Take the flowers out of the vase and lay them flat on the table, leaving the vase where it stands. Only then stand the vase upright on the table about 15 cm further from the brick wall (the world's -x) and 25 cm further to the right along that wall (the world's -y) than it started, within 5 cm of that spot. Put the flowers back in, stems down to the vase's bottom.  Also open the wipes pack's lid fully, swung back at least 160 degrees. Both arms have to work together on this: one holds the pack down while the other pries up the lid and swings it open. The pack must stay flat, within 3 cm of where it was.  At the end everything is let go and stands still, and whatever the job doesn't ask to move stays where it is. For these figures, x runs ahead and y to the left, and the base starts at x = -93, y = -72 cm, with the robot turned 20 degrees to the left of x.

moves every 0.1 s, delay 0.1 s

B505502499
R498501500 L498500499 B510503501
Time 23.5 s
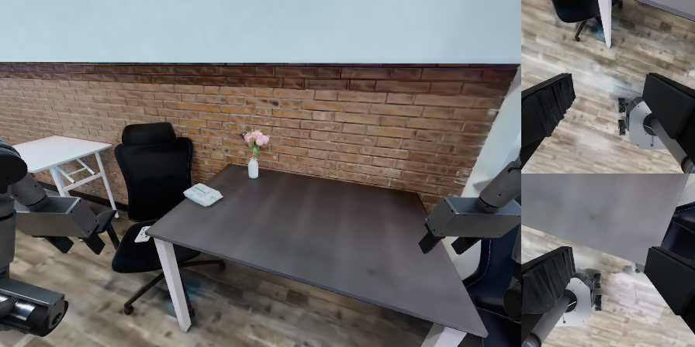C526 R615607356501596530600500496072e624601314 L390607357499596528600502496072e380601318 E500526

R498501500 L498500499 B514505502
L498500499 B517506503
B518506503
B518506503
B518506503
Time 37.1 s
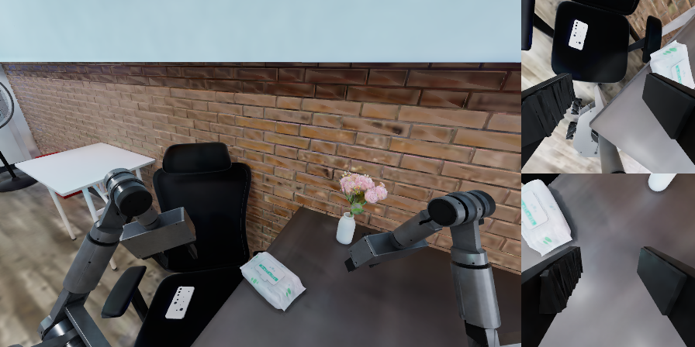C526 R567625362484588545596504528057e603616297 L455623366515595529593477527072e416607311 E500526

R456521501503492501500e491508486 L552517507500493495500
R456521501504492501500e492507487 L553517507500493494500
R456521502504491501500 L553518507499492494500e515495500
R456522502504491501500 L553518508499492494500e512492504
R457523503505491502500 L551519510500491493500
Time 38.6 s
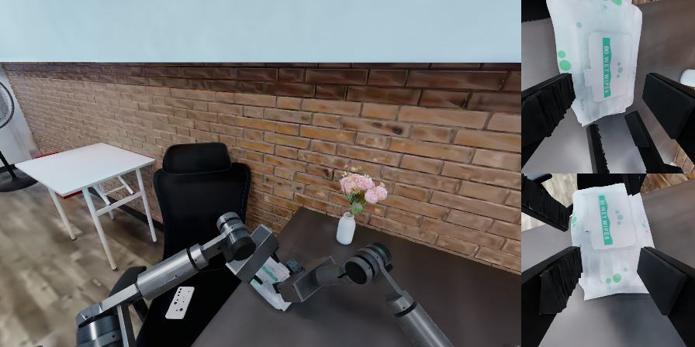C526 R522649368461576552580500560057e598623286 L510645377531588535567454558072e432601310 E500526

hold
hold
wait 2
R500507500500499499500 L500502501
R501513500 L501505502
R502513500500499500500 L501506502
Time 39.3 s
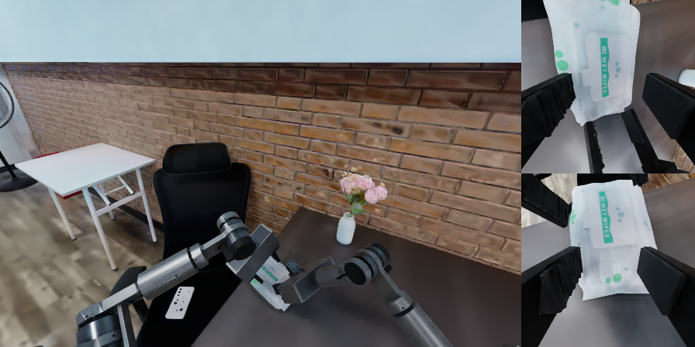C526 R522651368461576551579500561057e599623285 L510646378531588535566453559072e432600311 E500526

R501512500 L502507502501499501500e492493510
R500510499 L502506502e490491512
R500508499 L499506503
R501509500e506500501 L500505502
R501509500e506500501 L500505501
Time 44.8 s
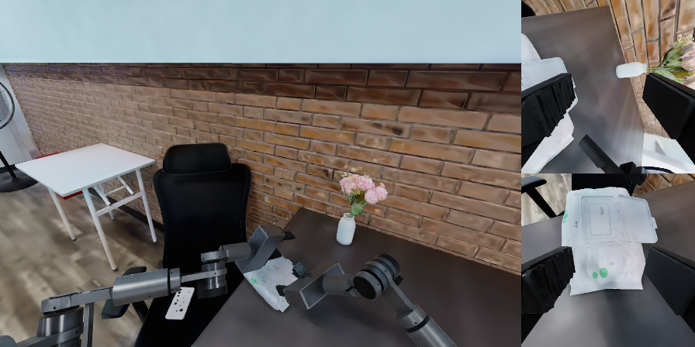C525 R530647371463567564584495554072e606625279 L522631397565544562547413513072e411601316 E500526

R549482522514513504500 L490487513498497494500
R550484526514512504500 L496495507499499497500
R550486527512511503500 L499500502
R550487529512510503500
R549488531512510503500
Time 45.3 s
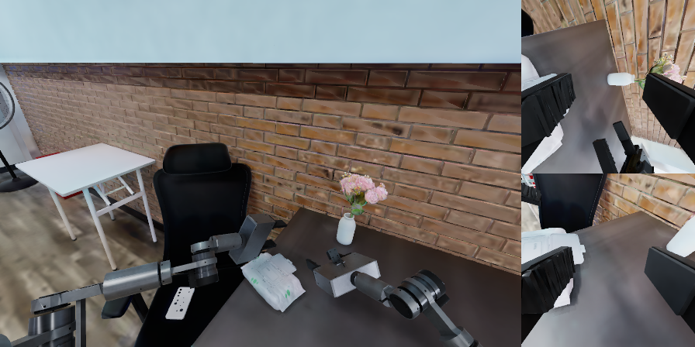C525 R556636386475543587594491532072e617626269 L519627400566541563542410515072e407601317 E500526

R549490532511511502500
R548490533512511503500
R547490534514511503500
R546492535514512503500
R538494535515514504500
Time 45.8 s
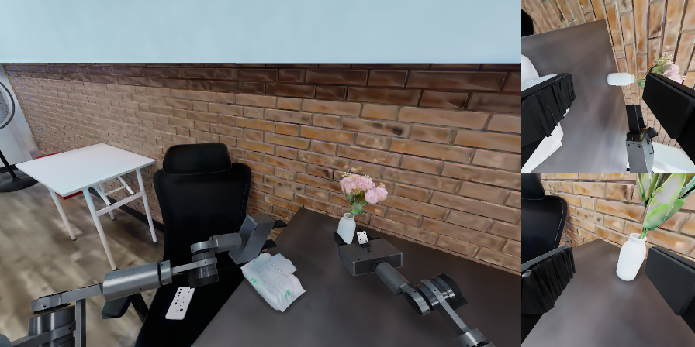C525 R584630405494518598599490508072e615626266 L519627400566541563542410515072e407601317 E500526

R530496533516514505500
R517499521511510504500
R507501511506506503500
R502502505502503502500
R501501502
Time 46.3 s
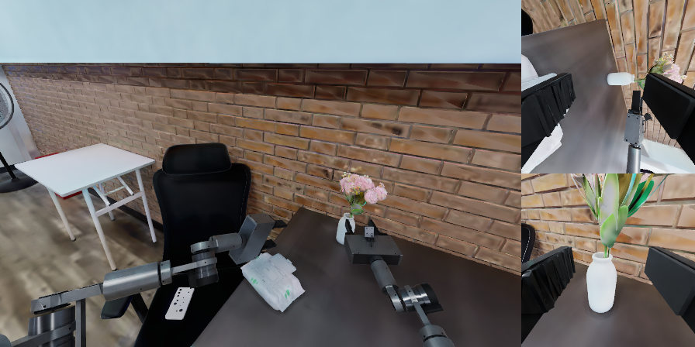C525 R594629415510500599599496490072e592626269 L519627400566541563542410515072e407601317 E500526

hold
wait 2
R500501511500500500495
R500501523500499500495
R500500528501499500491
R500500530501500500495
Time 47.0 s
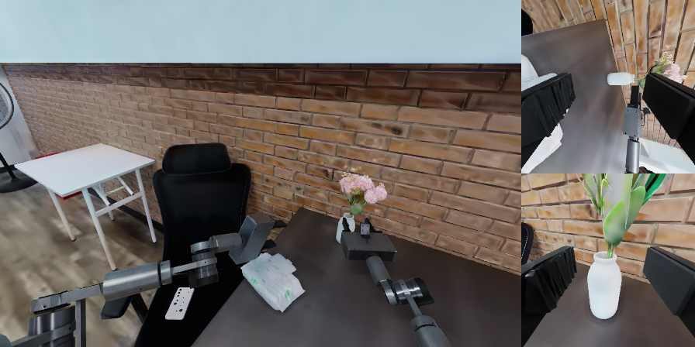C525 R593630421509500600600497491067e591624274 L519627400566541563542410515072e407601317 E500526

R500501527500500500491
R501499524500500501495
R502500519500500500491
R501499515500500500495
R500500509500500500496
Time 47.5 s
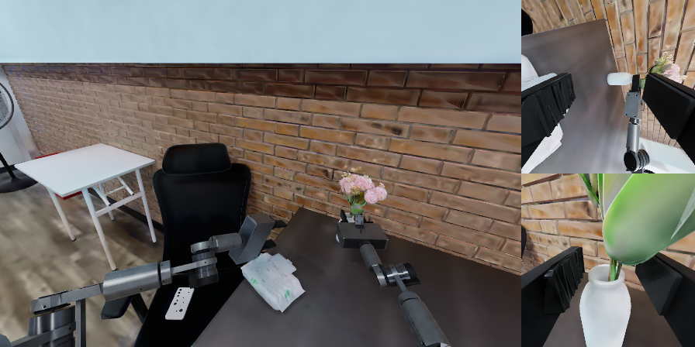C525 R593630434509500600600497491053e589620287 L519627400566541563542410515072e407601317 E500526

R500500505
R500500503500500500491
R500500501500500500495
R500501500500500500491
R500501500500500500495
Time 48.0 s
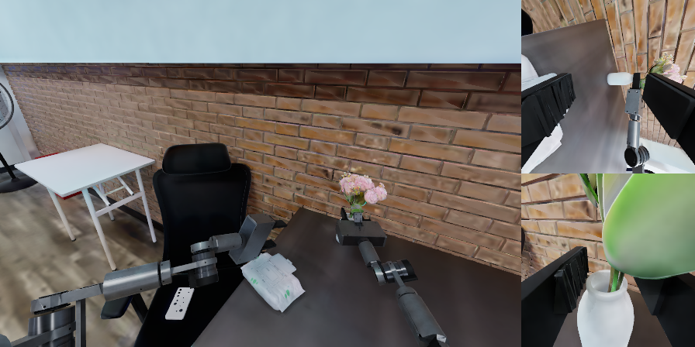C525 R593630436509500600600497491040e588618289 L519627400566541563542410515072e407601317 E500526

R500500500500500500491
R500500500500500500495
R500501500500500500491
R500501500500500500495
R500501500499500500491
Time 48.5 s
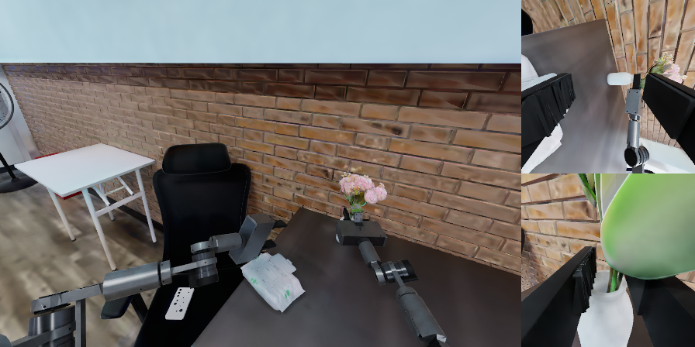C525 R593630436509500600600497491028e589618289 L519627400566541563542410515072e407601317 E500526

R500501500499500500495
R500500500500500500491
R500501500500500500495
R500501500500500500492
R500501500500500500495
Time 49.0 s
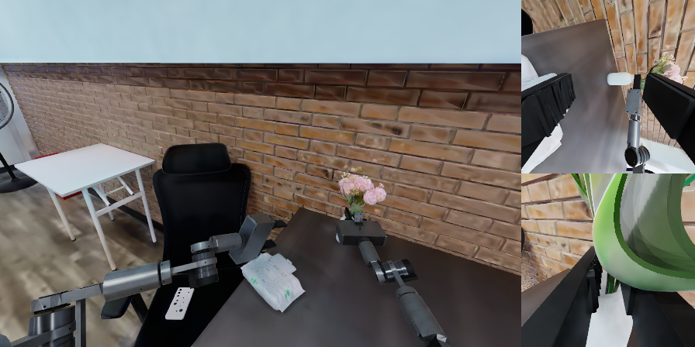C525 R593629436509500600600496491012e589618289 L519627400566541563542410515072e407601317 E500526

R499501500500500500495
R500501500500500500495
R500501500500500500495
R500500500500500500495
R500500500500500500495
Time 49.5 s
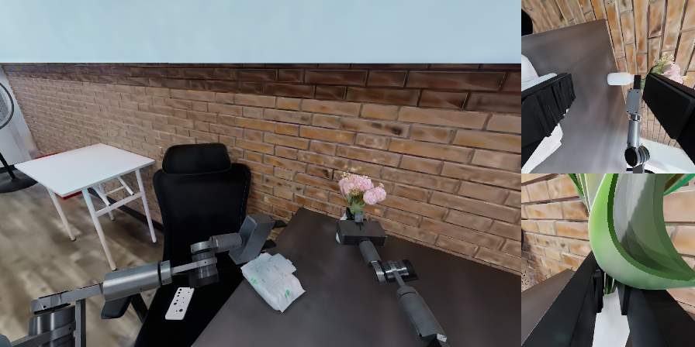C525 R594629436509500600600496491011e589618289 L519627400566541563542410515072e407601317 E500526

R500501500500500500505
hold
hold
hold
R499493500
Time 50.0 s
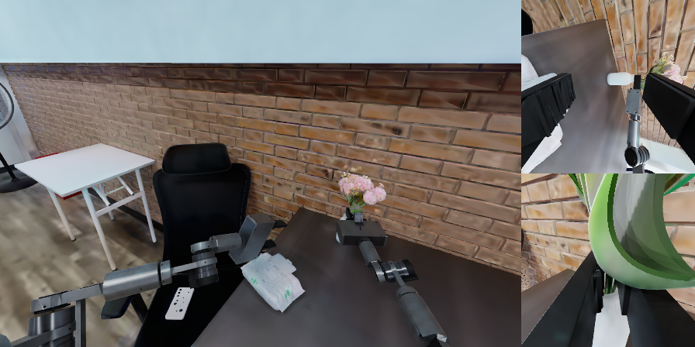C525 R594629436509500600600496491011e589619289 L519627400566541563542410515072e407601317 E500526

R497486500
R497479500
R499475500
R502473499
R504472497
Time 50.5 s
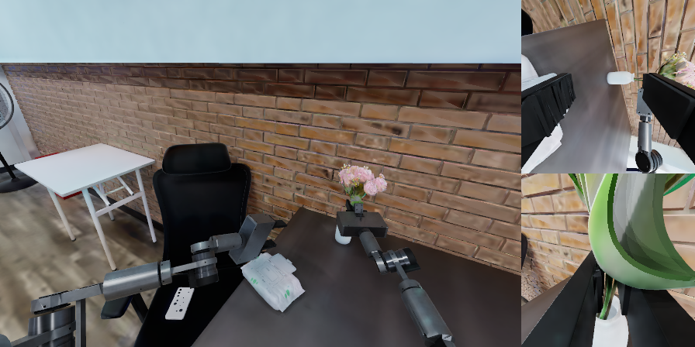C525 R592619436509500600600497491011e593619289 L519627400566541563542410515072e407601317 E500526

R505470496
R506469496
R507468495
R507468495
R507472490497499503500
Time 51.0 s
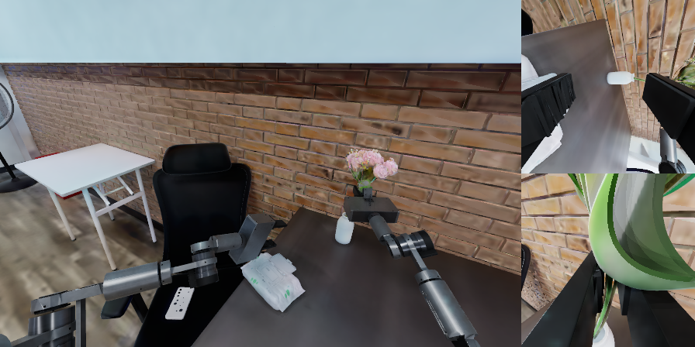C525 R596602434509499600600497491011e605620290 L519627400566541563542410515072e407601317 E500526

R509475485494499506500
R518488473489499510500
R525502462485499514500
R533512459486499513500
R538518460487499512500
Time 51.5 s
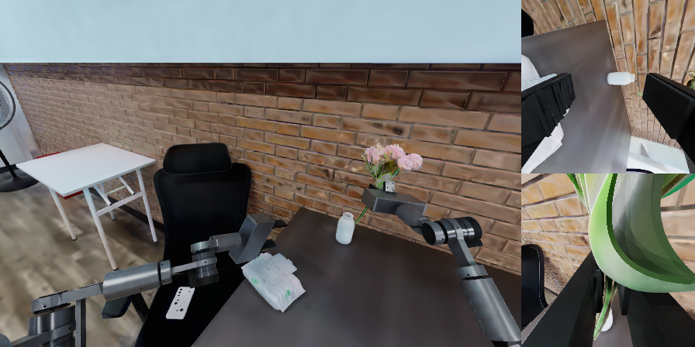C525 R605596419505520598599514492011e619619288 L519627400566541563542410515072e407601317 E500526

R540523462487499511500
R541526463488499510500
R542528464489500510500
R542528465489500509500
R541530466489499509500
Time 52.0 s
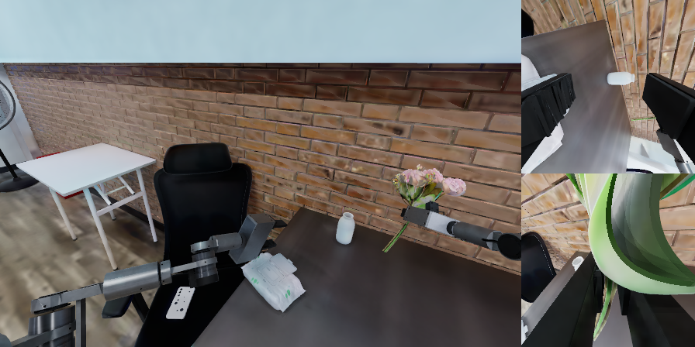C525 R628611397495544589593534488011e639617271 L519627400566541563542410515072e407601317 E500526

R542531467489500509500
R542532467489500509500
R541533467489499509500
R541534469488500510500
R541535470488500510500
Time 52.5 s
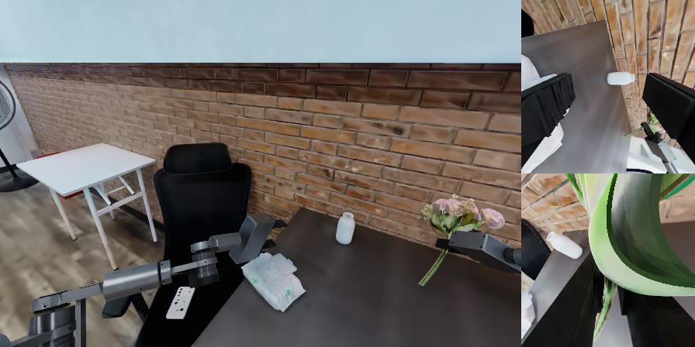C525 R649628379484560578586547482011e651611257 L519627400566541563542410515072e407601317 E500526

R539536472488500511500
R538537474487500512500
R535538478486499512500
R531538482485499513500
R519533490489500509500
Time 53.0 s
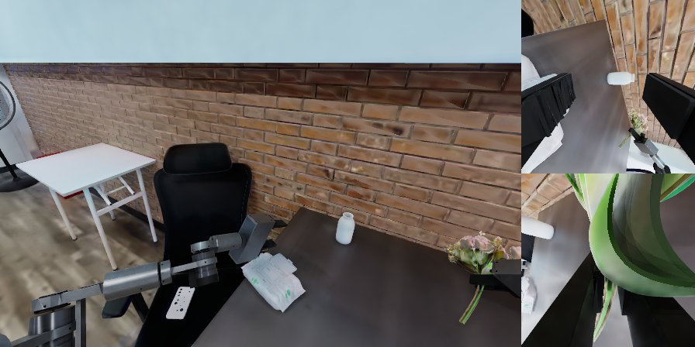C525 R669650364467574559574559468011e658605257 L520627400566541563542410515072e407601317 E500526

R508526498495500505500
R503521499498500503500
R501515500
R499509500
R499506500
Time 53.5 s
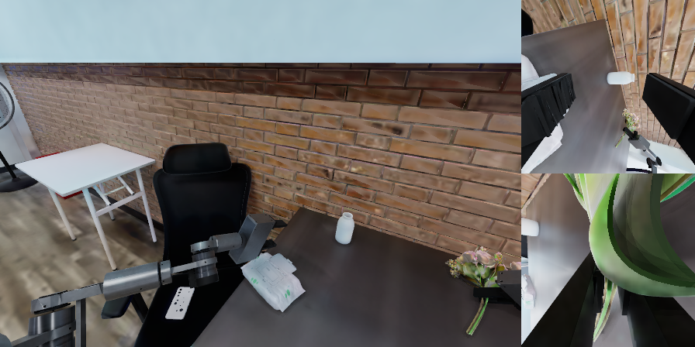C525 R671658364463574556571561466011e660604263 L519627400566541563542410515072e407601317 E500526

R500504500
hold
hold
hold
R500501500500500500522
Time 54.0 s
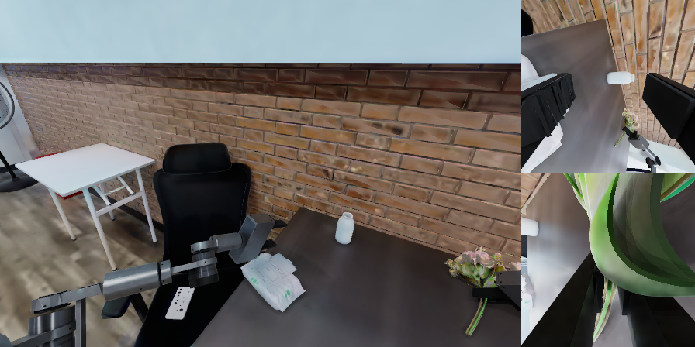C525 R671659364463574557572561467011e659604263 L519627400566541563542410515072e407601317 E500526

R500500500500500500522
R500499499500500500505
hold
R504492494
R508485489
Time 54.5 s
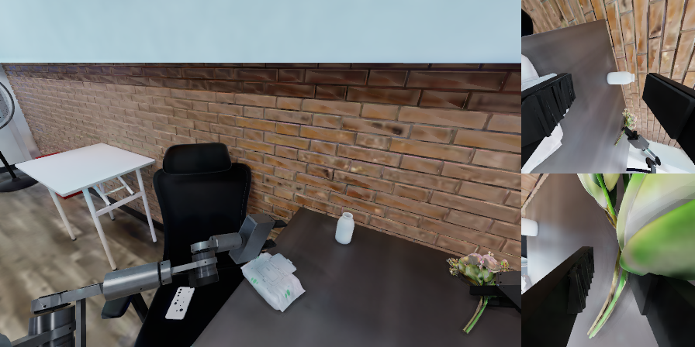C525 R671658364463574556571561467033e659604260 L519627400566541563542410516072e407601317 E500526

R501479482502500496539
R493473477505500492539
R473477486508499488513
R456481497510500485500
R449486509509499487500
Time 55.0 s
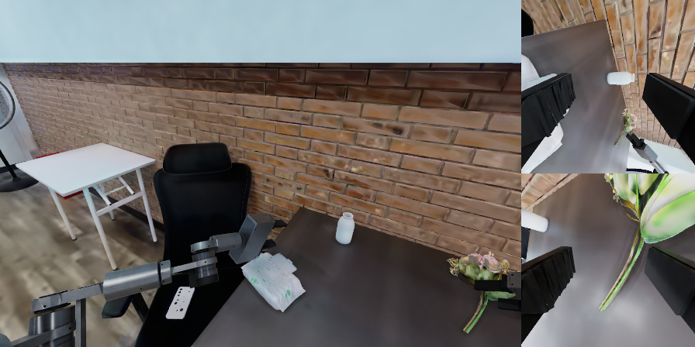C526 R662644358476572566581552473072e655607247 L520627400566541563542410515072e407601317 E500526

R446490520508498489500
R447492526508498490500e472522510
R448492530508498491500e470523518
R449493534508498491500
R449494535507498491500
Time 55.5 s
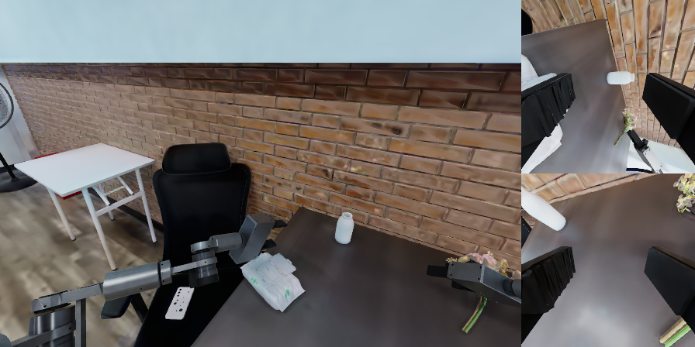C525 R635642371489566575591537481072e640617249 L519627400566541563542410515072e407601317 E500526

R450496536507498491500
R451496538508498491500
R452497538507498492500
R452497539507498492500
R454498542509498490500
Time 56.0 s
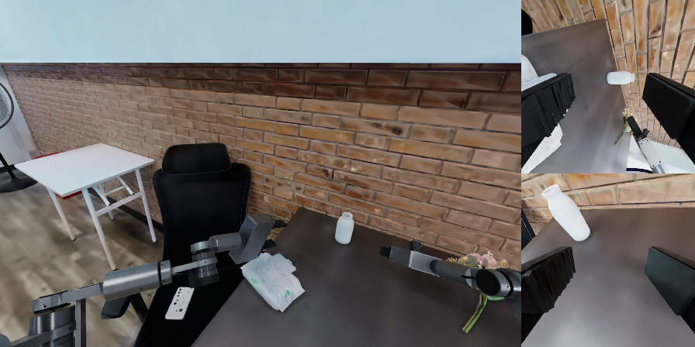C525 R610640392498556583597523487072e624624264 L519627400566541563542410515072e407601317 E500526

R455500543509497489500
R460502542509497488500
R465502542511498487500
R478503529508498490500
R489503516505498493500
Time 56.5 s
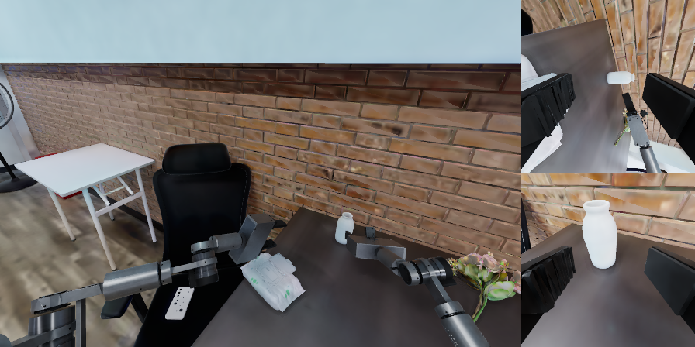C525 R590641414504540592600503494072e608625276 L519627400566541563542410516072e407601317 E500526

R496502508503500497500
R499501501
hold
hold
hold
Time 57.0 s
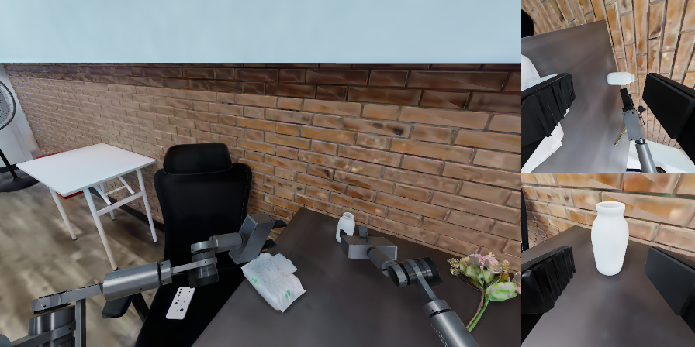C525 R591641415506538592600500494072e606624279 L519627400566541563542410515072e407601317 E500526

hold
R501503509
R501506518
R501507523
R502508525500499500500
R501508526
R501509526
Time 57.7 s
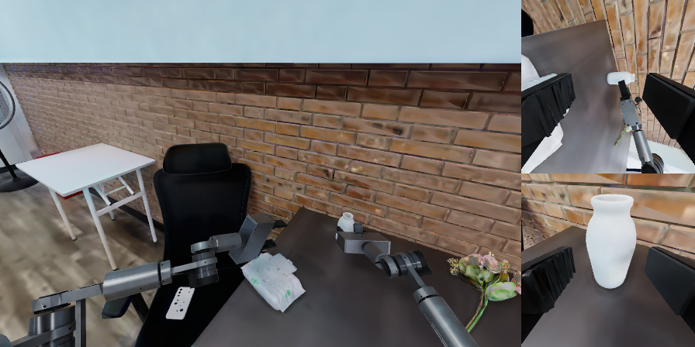C525 R591646427505538593600500495072e605621287 L519627400566541563542410515072e407601317 E500526

R501508522
R501507519
R500504512
R500502506
R500502503500500500495
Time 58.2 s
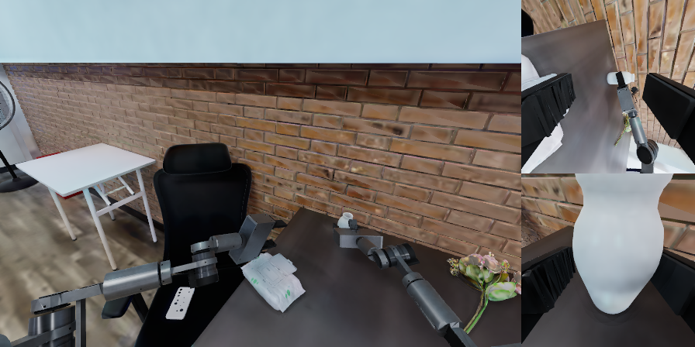C525 R591649435504538593600500495072e604618295 L519627400566541563542410515072e407601317 E500526

R500501501499500500495
R500500500500500500491
R500500500500500500495
R500501500500500500491
R500500500500500500495
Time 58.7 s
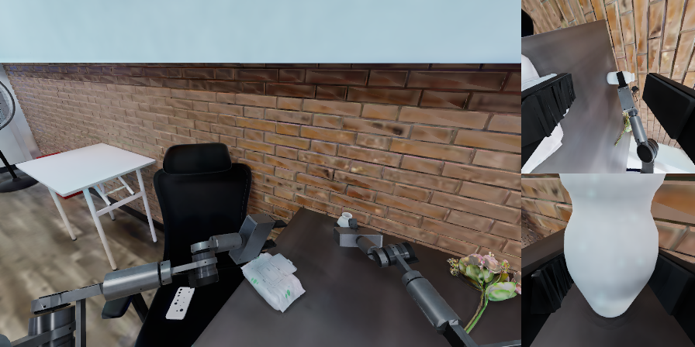C525 R591649436505538593600500495064e604617296 L519627400566541563542410515072e407601317 E500526

R500501500499500500491
R500500500500500500495
R500501500500500499495
R500501500500500500495
R500501500500500500505
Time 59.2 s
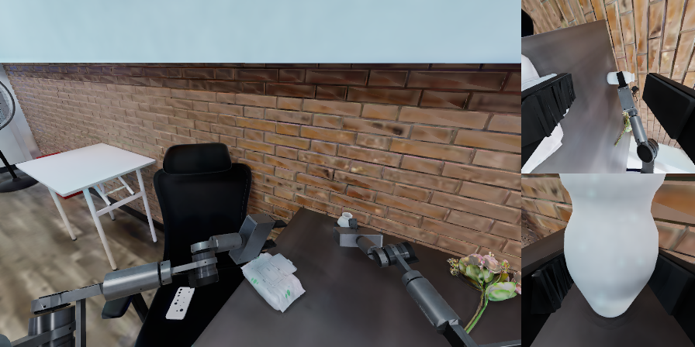C525 R591649436505538592600500495064e603618295 L519627400566541563542410515072e407601317 E500526

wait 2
R502494496500502500500
R504487493500505500500
R513486477500512500500
R520487461500518500500
R523491453500519501500
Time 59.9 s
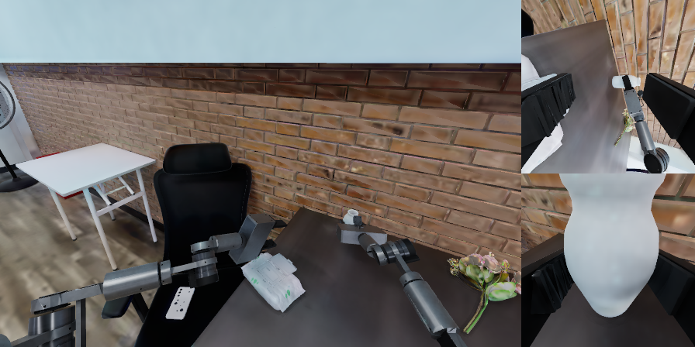C525 R597641427522537590597499477064e597620288 L519627400566541563542410515072e407601317 E500526

R524496448500517501500
R525499447500516500500e495510464
R526500447500516500500e504510468
R526500447500515499500
R526504446500515499500
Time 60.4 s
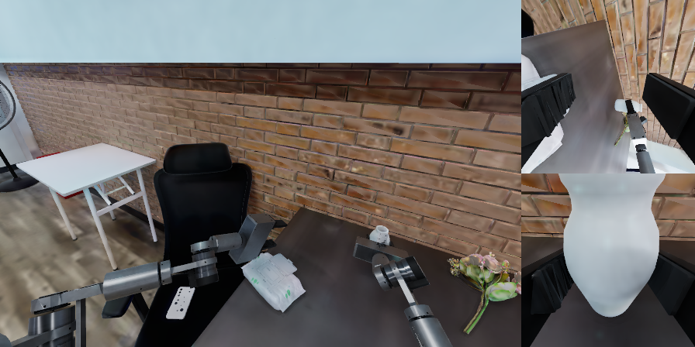C525 R613640398549537579585500447064e588625270 L519627400566541563542410515072e407601317 E500526

R525507447499517500500e505505474
R526508447499518500500e511505481
R523509457500517499500
R519514463500517500500
R510514479500510500500e511502502
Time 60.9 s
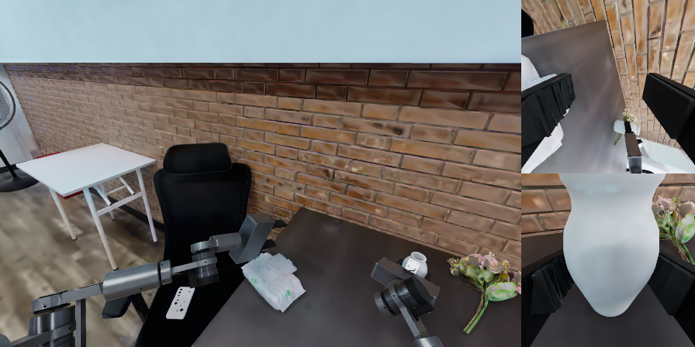C525 R626646371573538557562500421064e588626260 L519627400566541563542410515072e407601317 E500526

R503512493500504499500e522504507
R503506499
R501503501
Re511502504
Re511502503
